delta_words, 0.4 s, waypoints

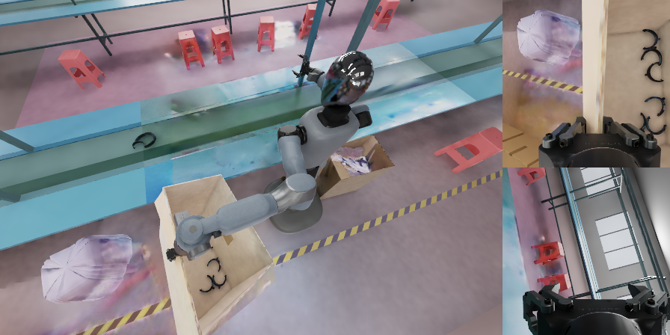R 305 720 1207, -55 10 83, 19 -95 24, 97. L -296 751 -5, -47 86 -21, 77 52 38, 21. Camera 1150, 0 89 46, 100 0 0

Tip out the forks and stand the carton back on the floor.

R left 40 up 100 away 47 cw 1 tipright 7 close 6 L left 21 up 142 away 33 tipnear 6 cw 14 tipleft 14 close 21
